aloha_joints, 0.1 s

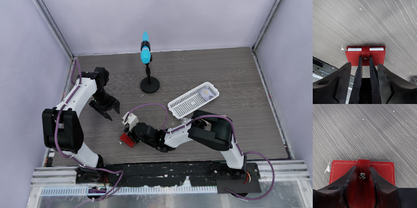R joints 72 117 56 37 17 6, 196 173 39, 53 75 -39, 82 -58 1, 19. L joints -8 92 71 -70 0 -57, 251 241 108, -2 -1 -100, 77 -64 -1, 44. Camera -196 -2 953, 51 4 -86, -1 -100 -5
[-0.135, 1.603, 1.243, -1.222, 0.001, -1.003, 0.49, 1.257, 2.035, 0.980, 0.638, 0.298, 0.108, 0.21]

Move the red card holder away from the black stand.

[-0.135, 1.603, 1.243, -1.222, 0.001, -1.003, 0.48, 1.256, 2.044, 0.984, 0.618, 0.284, 0.115, 0.00]
